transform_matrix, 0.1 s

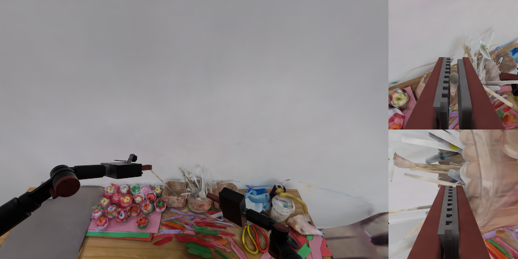R 566 -62 109, 61 76 -24, -16 -19 -97, 0. L 606 192 253, 52 -67 -52, -50 -74 45, 5. Base. Camera 103 -1 829, 79 0 -61, -1 -100 -1
right matrix: 0.781 -0.156 0.605 0.566 -0.625 -0.189 0.758 -0.062 -0.004 -0.970 -0.245 0.109; gripper: 0.000
left matrix: 0.692 -0.496 0.525 0.606 -0.021 -0.740 -0.672 0.192 0.722 0.454 -0.522 0.253; gripper: 0.005
base: 0.000 0.000 0.000

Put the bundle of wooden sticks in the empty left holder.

right matrix: 0.777 -0.167 0.607 0.563 -0.629 -0.197 0.752 -0.062 -0.006 -0.966 -0.258 0.106
left matrix: 0.737 -0.483 0.473 0.622 -0.045 -0.733 -0.679 0.186 0.675 0.479 -0.562 0.228; gripper: 0.000
